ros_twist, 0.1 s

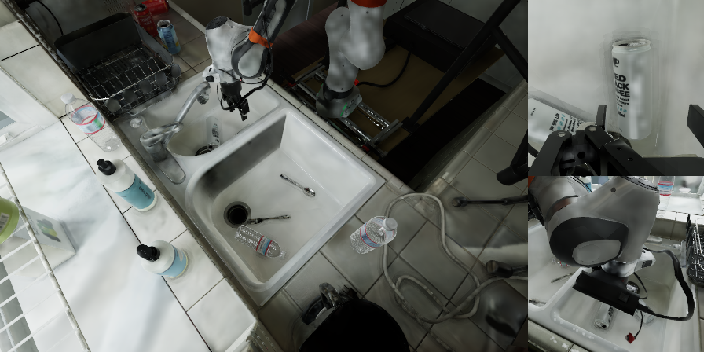R 398 -160 -48, 1 16 -99, -5 98 16, 76. Camera 737 434 723, -28 -36 -89, -78 62 0

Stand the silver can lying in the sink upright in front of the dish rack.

twist: {linear: {x: -0.004, y: 0.002, z: -0.045}, angular: {x: 0.04, y: 0.00, z: 0.07}}
gripper: {position: 0.076}
